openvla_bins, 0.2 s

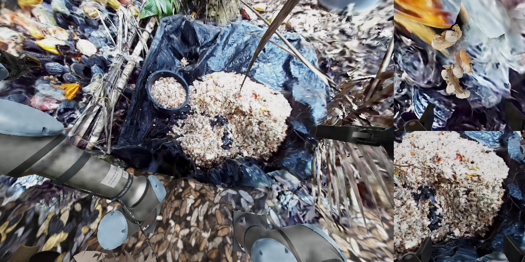R 343 2 282, 13 -10 99, 99 11 -12, 88. L -849 -300 578, -31 -2 95, -71 67 -22, 88. Camera 807, -7 -38 -92

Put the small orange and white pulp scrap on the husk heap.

128 128 128 128 128 128 255 142 114 99 128 128 128 254
